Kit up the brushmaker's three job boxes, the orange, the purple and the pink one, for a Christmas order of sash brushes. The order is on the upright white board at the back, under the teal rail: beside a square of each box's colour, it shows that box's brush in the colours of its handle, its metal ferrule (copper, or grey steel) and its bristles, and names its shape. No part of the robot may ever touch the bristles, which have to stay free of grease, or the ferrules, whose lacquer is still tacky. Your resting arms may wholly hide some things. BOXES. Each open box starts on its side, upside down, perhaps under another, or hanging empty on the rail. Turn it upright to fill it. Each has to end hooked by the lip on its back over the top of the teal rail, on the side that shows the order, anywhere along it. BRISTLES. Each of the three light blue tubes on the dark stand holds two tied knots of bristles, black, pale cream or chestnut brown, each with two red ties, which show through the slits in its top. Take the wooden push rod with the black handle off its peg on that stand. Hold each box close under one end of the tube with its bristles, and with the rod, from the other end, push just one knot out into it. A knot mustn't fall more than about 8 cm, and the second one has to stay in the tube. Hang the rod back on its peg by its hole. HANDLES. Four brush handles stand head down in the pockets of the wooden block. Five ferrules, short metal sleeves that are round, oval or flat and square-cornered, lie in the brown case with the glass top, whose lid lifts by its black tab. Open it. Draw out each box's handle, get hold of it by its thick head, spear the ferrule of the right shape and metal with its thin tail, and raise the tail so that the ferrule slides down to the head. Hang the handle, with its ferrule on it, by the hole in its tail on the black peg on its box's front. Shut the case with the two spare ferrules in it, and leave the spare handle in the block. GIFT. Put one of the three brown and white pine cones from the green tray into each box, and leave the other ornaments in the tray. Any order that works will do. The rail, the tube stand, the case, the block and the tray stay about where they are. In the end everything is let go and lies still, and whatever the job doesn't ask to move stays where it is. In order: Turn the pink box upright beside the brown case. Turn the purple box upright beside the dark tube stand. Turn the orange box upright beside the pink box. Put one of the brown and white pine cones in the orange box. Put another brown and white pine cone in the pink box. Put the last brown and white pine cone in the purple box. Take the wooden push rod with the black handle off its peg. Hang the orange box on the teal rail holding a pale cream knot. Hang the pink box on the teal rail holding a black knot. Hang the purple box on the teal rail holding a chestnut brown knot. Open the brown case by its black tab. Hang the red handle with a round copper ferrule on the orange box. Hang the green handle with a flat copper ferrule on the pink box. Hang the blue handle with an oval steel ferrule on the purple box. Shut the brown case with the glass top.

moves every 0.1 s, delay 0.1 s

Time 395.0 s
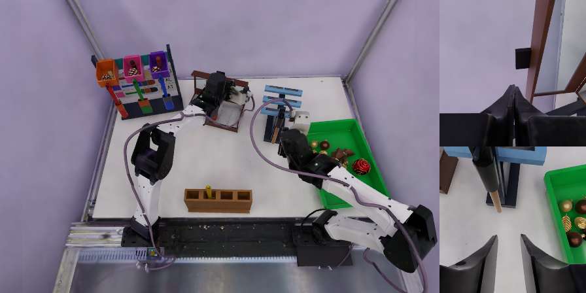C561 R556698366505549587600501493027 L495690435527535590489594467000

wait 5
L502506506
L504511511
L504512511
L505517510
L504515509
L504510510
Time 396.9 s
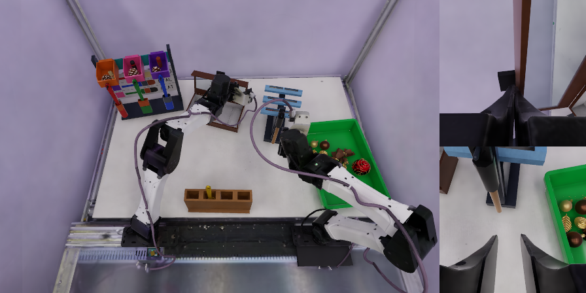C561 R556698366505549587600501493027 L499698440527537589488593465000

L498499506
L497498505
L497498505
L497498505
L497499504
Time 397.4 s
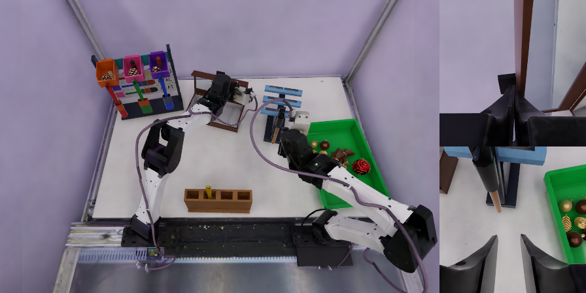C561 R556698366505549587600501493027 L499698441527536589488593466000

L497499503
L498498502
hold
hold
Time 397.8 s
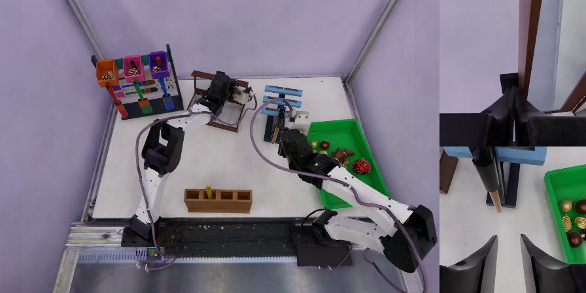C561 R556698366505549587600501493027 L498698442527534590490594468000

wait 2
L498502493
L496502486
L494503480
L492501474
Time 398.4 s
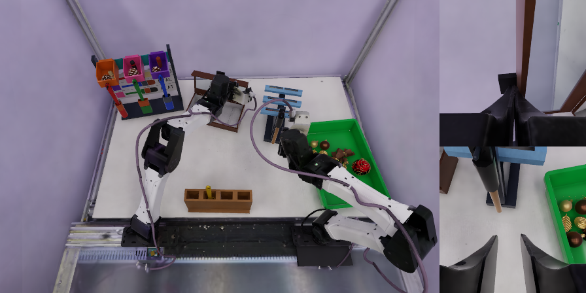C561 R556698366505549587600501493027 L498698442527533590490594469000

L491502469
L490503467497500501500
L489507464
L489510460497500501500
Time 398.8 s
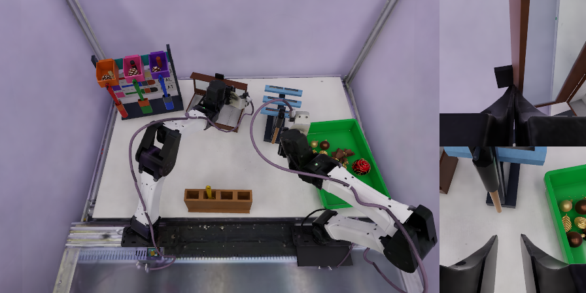C561 R556698366505549587600501493027 L495698436528532591490595470000

L489515458
L489519457
L490522460
L491525461
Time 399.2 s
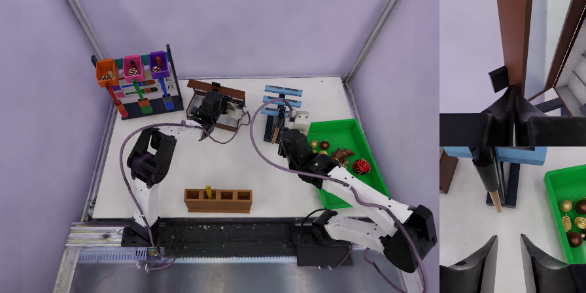C561 R556698366505549587600501493027 L492701425528532591489595470000

L492528464
L492532466
L493534469
L493536472
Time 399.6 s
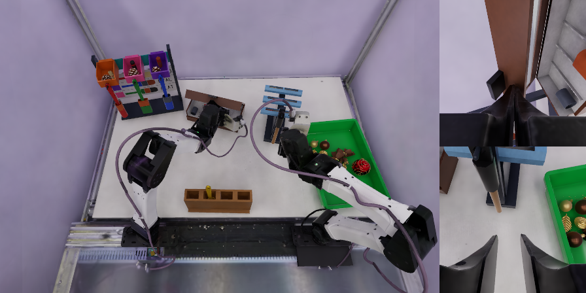C561 R556698366505549587600501493027 L489709417526532591488595470000

L495538476
L497537480
L501534484500500497500
L501531486501500497500
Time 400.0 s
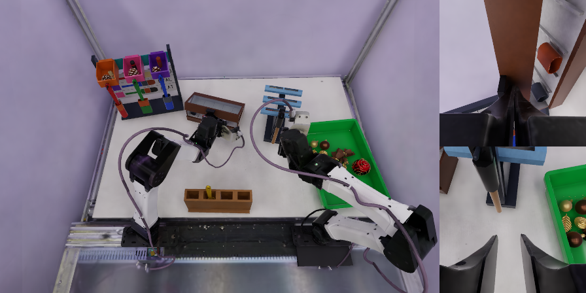C561 R556698366505549587600501493027 L487720411526535590487594467000

L502518490502499496500
L502513492502499496500
L502510493502500496500
L502512493501500497500
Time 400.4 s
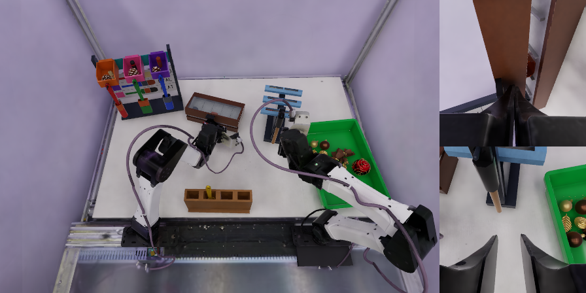C561 R556698366505549587600501493027 L486727409526534590487594468000

L502512492
L502512493
L502511493
L502512493
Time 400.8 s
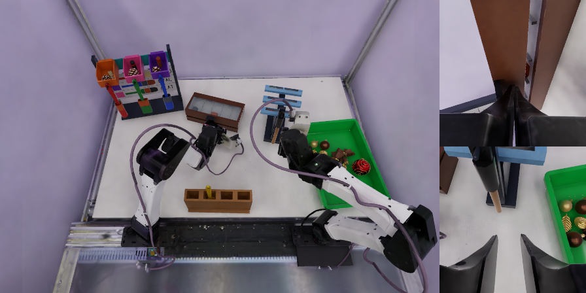C561 R556698366505549587600501493027 L487729409527533591488594469000

L502514493
L502513493
L502510494
L502507494
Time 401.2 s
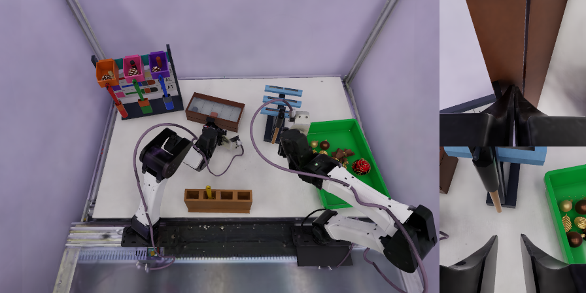C561 R556698366505549587600501493027 L487733409526533591488594469000

L502504494
L502503494
L502503493
L502503493
L502503494
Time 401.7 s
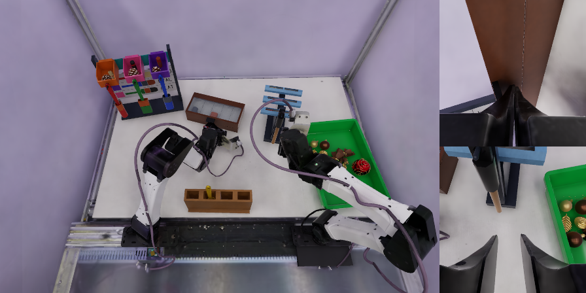C561 R556698366505549587600501493027 L487733409527533591489595469000

L501503495
L499503497
L498502498
L498501499
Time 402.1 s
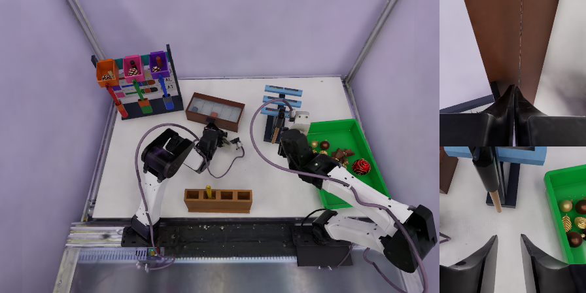C561 R556698366505549587600501493027 L487734408527533590490594469000

hold
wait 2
L495500487
L491500474
L489490465
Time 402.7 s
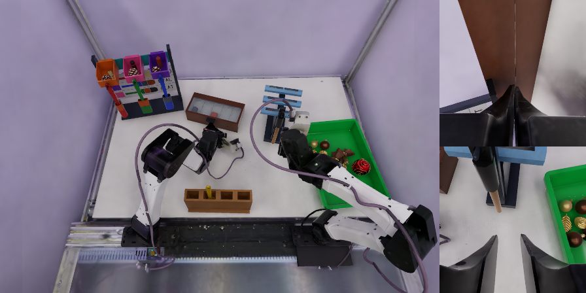C561 R556698366505549587600501493027 L486736406527535590489594467000

L492469467503500498500
L496447476506500496500
L496439481506499495500
L496458488503499497500
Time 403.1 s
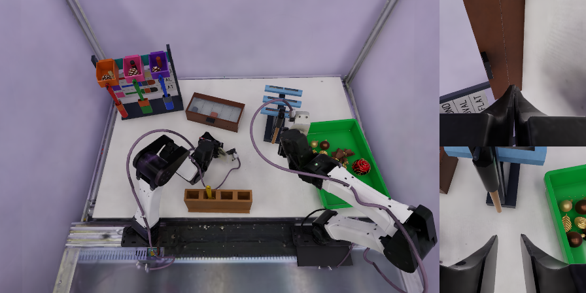C561 R556698366505549587600501493027 L483730394527535590488594467000

L496483493
L497504496497499503500
L497513496495500504500
L498510497496500503500
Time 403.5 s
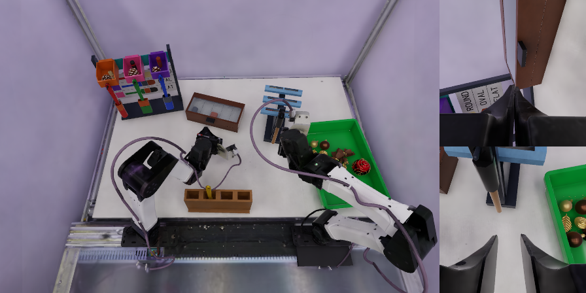C561 R556698366505549587600501493028 L483720393528530591492596472000

L499509498497500503500
L499507498497500502500
L499504499
L500503499
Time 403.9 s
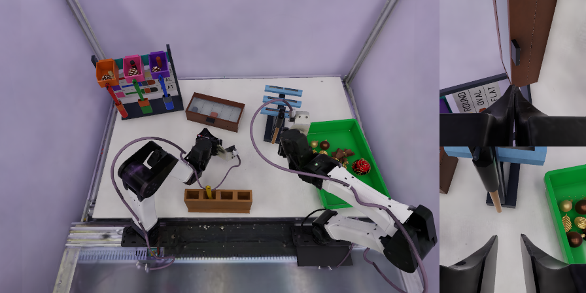C561 R556698366505549587600501493028 L482722392527533591490595469000

hold
hold
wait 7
L500498501501500500540
L500498501501500500540
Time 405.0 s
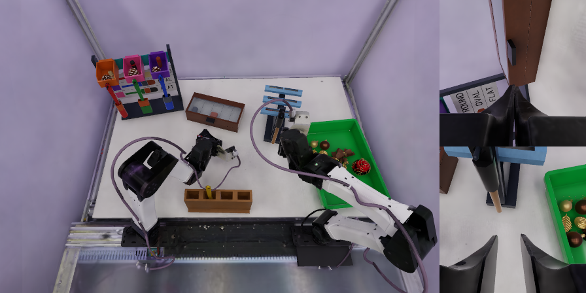C561 R556698366505549587600501493028 L482723392527534590489594468003

L500498501501500500538
L500498501501500500508
hold
hold
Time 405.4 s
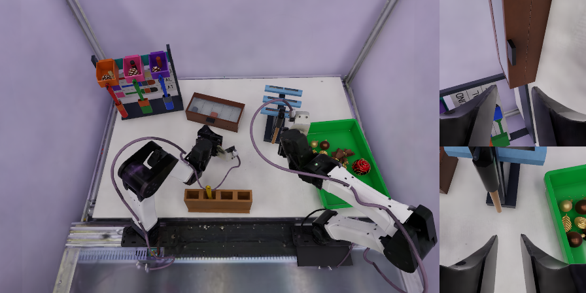C561 R556698366505549587600501493028 L482723392527534590489594468044

hold
hold
hold
hold
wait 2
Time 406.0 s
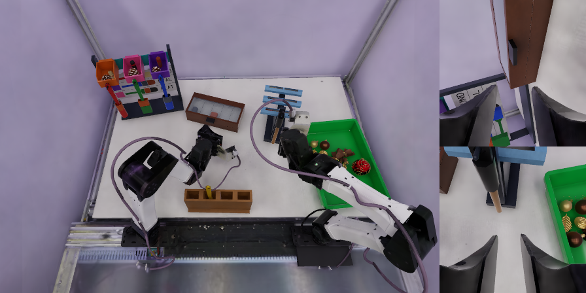C561 R556698366505549587600501493028 L482723392527533590490594468045

hold
hold
hold
hold
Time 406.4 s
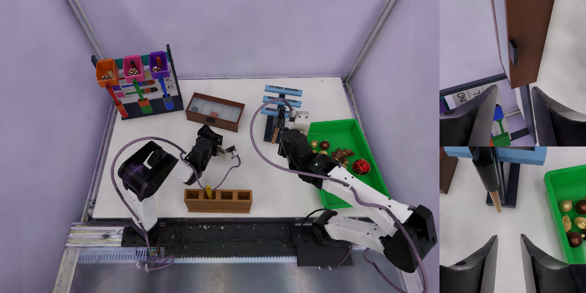C561 R556698366505549587600501493028 L482723392527533590490594469045

hold
hold
hold
hold
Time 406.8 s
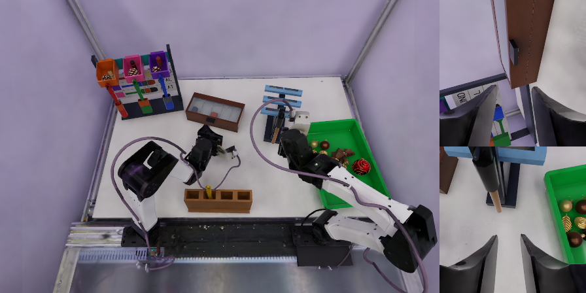C561 R556698366505549587600501493028 L482723392527533590489594469045

hold
hold
hold
hold
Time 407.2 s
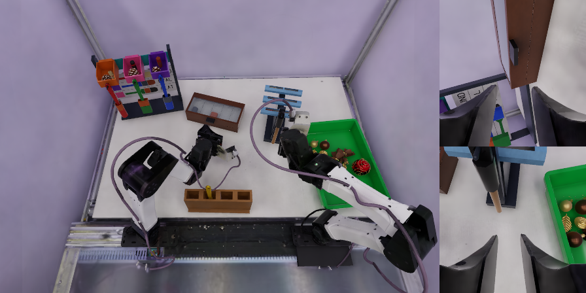C561 R556698366505549587600501493028 L482723392527533590489594469045

done
